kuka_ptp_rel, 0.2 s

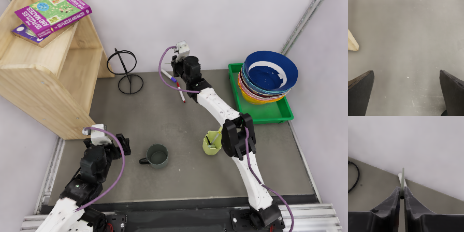R joints 24 147 132 9 0 -1, 673 -6 183, 90 41 -13, 41 -91 0, 4. L joints -22 48 25 -1 -18 -18, 293 239 144, 92 -2 -39, 5 -99 16, 86. Camera 12 7 834, 49 -1 -87, -3 -100 -1

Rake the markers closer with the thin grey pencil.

R: PTP_REL {A1 -0.01, A2 1.45, A3 1.43, A4 -0.56, A5 0.02, A6 -0.01}
R: GRIP(0.0)
